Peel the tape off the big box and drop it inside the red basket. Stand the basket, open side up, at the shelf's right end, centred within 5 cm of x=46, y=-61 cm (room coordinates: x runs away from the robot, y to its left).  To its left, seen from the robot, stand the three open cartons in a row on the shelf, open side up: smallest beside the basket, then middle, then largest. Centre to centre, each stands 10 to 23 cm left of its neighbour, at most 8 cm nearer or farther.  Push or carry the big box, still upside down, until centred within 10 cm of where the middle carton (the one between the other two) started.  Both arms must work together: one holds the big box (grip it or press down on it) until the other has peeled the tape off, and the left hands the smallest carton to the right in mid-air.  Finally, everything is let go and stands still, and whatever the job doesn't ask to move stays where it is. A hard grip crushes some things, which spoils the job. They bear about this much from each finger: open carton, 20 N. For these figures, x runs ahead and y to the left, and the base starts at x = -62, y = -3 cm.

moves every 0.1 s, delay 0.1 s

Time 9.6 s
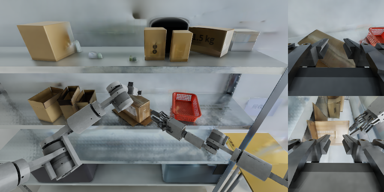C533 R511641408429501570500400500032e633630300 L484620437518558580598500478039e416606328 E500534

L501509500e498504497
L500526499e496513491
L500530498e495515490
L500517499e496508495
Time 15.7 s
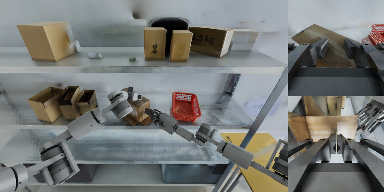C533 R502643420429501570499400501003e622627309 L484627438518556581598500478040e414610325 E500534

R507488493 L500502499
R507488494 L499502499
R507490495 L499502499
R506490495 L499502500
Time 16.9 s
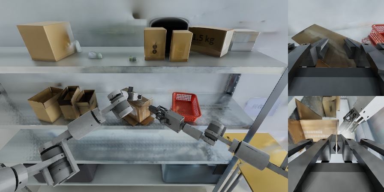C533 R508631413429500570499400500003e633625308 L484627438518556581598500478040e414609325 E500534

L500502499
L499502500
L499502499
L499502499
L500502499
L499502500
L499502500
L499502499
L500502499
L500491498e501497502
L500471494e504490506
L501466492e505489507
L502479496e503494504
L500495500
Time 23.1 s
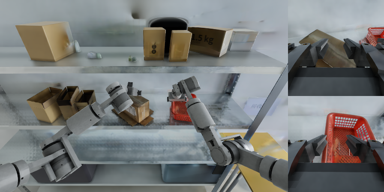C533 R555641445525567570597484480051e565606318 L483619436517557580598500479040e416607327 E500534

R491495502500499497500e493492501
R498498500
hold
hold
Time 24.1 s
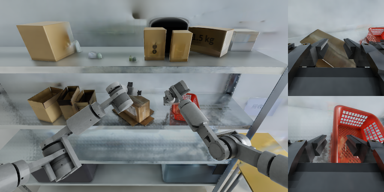C533 R553651448528566570596479482051e563602320 L483619436517557580598500479040e416607327 E500534

hold
hold
hold
hold
R500500500500500500460
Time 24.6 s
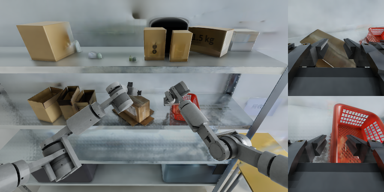C533 R553652448528566570596479482051e563603320 L483619436517557580598500479040e416607327 E500534

R499500500500500500460
R499500500500500500460
R500500500500500500480
R500500500500500500488
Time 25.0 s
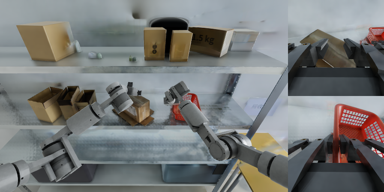C533 R553651448528566570596479482013e563603320 L483619436517557580598500479040e416607327 E500534

R500500500500500500488
R500500500500500500488
R500494500
R500488500
R500485500
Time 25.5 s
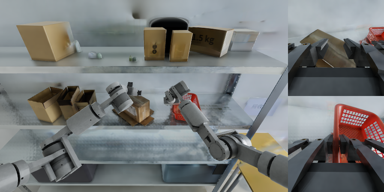C533 R553650448528566570596479482013e563602320 L483619436517557580598500479040e416607327 E500534

R500485500
R500490500
R500496500
hold
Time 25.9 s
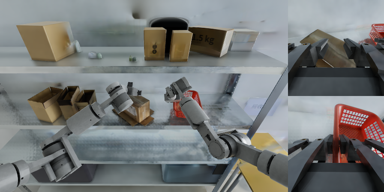C533 R554645449528566570596479482013e563602321 L483619436517557580598500479040e416607327 E500534

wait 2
R508502503e506503501
R529504508499498502490e521512504
R553503513498495502490e540522505
R569499515500493501490e553526505
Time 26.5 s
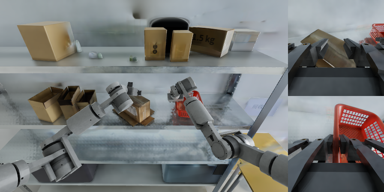C533 R560645451524567570597480486013e569605321 L483619436517557580598500479040e416607327 E500534

R570491514503492500490e556526501
R560486509504492499490e550521498
R538488504503494499490e533513497
R515495501e513505498
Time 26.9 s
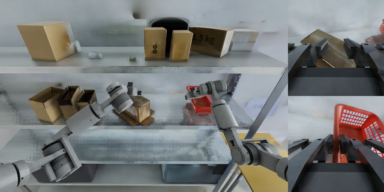C533 R586642455517565574598479496013e588614322 L484619436517557580598500479040e416607327 E500534

R504499500
hold
hold
hold
R525507499499500500490e514504498
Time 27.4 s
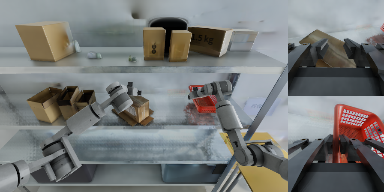C533 R589642455516564575598479498013e593616321 L483619436517557580598500479040e416607327 E500534

R582519494497500501490e548513494
R625518488e574516488
R609506487500501500490e564510487
R551500492e529504493
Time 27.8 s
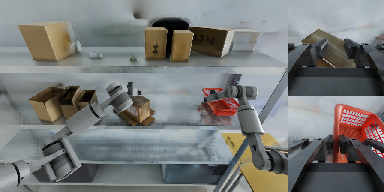C533 R622647451515566573598479499013e609619318 L484619436517557580598500479040e416607327 E500534

R510500498
hold
hold
hold
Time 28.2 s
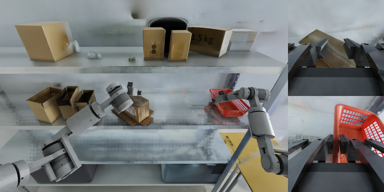C533 R630647450515566574598479499013e615620317 L483619436517557580598500479040e416607327 E500534

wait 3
R499504501e499500500
R497513502e498502498
R497515501e499503497
R498508500e500501499
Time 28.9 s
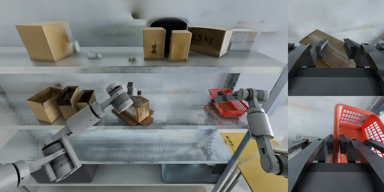C533 R629649451515565574598480499013e615621316 L483619436517557580598500479040e416607327 E500534

hold
hold
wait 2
R500500500500500500528
R500500500500500500528
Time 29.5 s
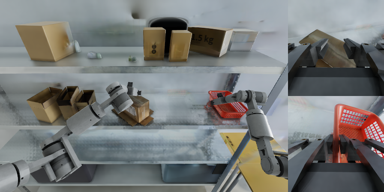C533 R629651451515566574598479499014e615621315 L483619436517557580598500479040e416607327 E500534

R500500501500500500525
R499500501500500500507
hold
hold
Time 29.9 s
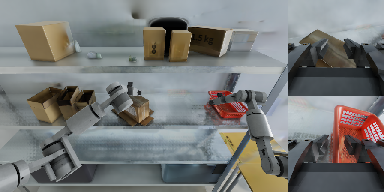C533 R629651451515566574598479499040e615621315 L483619436517557580598500479040e416607327 E500534

hold
R498490495e500500500
R494469482e500501499
R491456471e499502497
R492465474e499502498
R496486487e499501499
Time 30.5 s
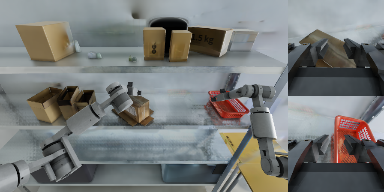C533 R626637443515565575598479499040e615622315 L483619436517557580598500479040e416607327 E500534

R499498497
hold
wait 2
L489500502e496502500
L462503506497497501500e488506500
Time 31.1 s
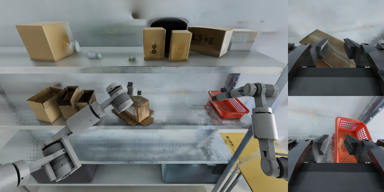C533 R625635441515565574598479499040e615622315 L483619436518557580598500479040e415607327 E500534

L430509509494493501500e479509500
L401511511492490501500e470513499
L384514506491490501500e466514498
L381515498491490500500e465514496
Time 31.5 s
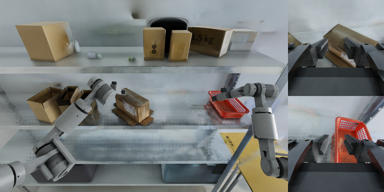C533 R625635441515565574598479499040e615622315 L452622440509565576599501487040e406611327 E500534

L390515491492490500500e468512495
L412511488493492500500e474509496
L446507491496496499500e484505497
L479502496e494502498
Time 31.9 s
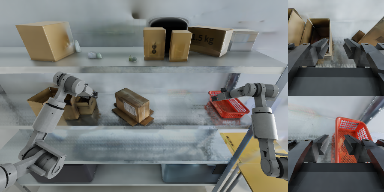C533 R625635441515565574598479499040e615622315 L411627437500572569600501499040e395616326 E500534

L497501499
hold
hold
hold
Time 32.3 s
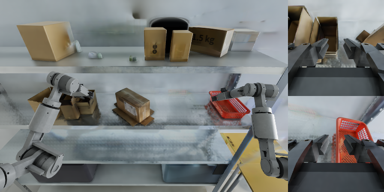C533 R625635441515565574598479499040e615622315 L407628437500573569600500501040e393616325 E500534

L500504505e500499501
L501515517e500498502
L501528529e499497503
L501537533e499497503
L500536528e499497502
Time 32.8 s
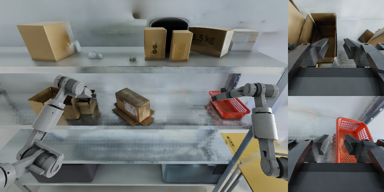C533 R625635441515565574598479499040e615622315 L409637445500573568600500500040e393616326 E500534

L500524517e499498502
L500509507e500499501
L500502502
hold
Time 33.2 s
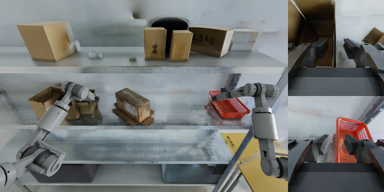C533 R625635441515565574598479499040e615622315 L409646451500573568600500500040e393616326 E500534

hold
hold
L499500500500501500466
L500499500500501500466
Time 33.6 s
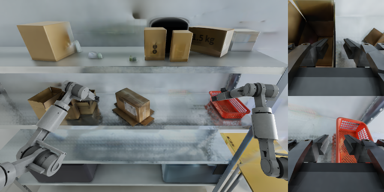C533 R625635441515565574598479499040e615622315 L409645451500573568600500499035e393616326 E500534

L500500500500500500477
hold
hold
hold
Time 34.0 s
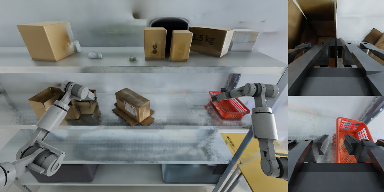C533 R625635441515565574598479499040e615622315 L409645451500573568600500499004e393616326 E500534

hold
L500495497
L500489494
L500487493
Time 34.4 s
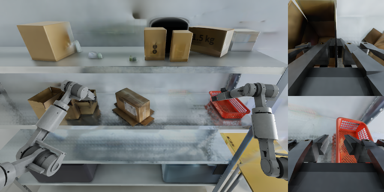C533 R625635441515565574598479499040e615622315 L409644450500573568600500499004e393616326 E500534

L500487493
L500492496
L500497499
hold
